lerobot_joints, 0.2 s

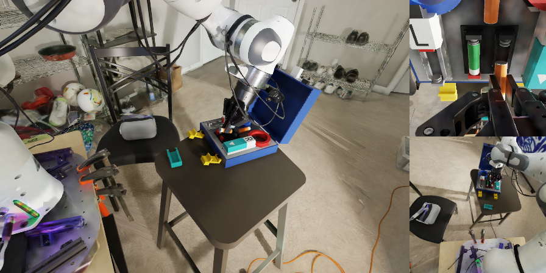R joints -41 48 43 -91 -27 103 -161, 581 -65 23, -37 6 -93, -15 -99 -1, 14. Camera 223 -494 441, 41 65 -64, 86 -52 3
{"j1.pos": -40.6, "j2.pos": 47.6, "j3.pos": 42.5, "j4.pos": -91.2, "j5.pos": -27.3, "j6.pos": 102.9, "j7.pos": -160.7, "grip.pos": 16}

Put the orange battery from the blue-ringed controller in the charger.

{"j1.pos": -39.6, "j2.pos": 49.5, "j3.pos": 41.8, "j4.pos": -89.0, "j5.pos": -28.6, "j6.pos": 102.8, "j7.pos": -160.4, "grip.pos": 0}
